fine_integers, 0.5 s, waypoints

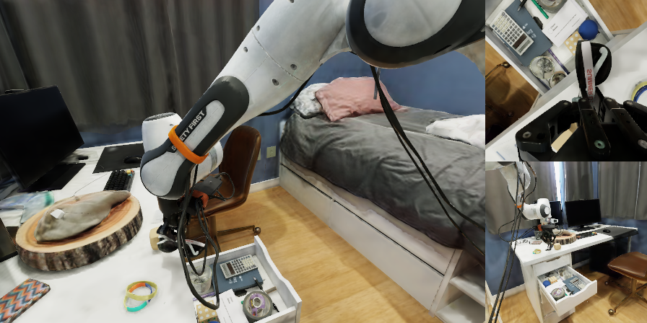R 549 407 75, 1 -1 -100, -71 71 -1, 14. Camera 11 466 524, 83 -39 -39, -43 -90 -2
54901,40740,7455,-11977,29010,-208,1403

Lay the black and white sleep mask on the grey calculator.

59227,30707,6050,-15149,27529,-11,0
